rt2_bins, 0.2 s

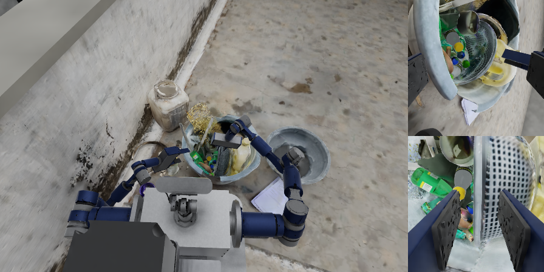R 515 -155 318, 18 14 -97, -7 -99 -15, 31. L 424 65 379, 51 -62 -59, 28 -53 80, 86. Camera -182 -49 1554, 53 0 -85, 3 -100 2

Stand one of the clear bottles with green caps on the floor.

0 128 130 126 125 128 127 160 128 128 128 128 128 128 0
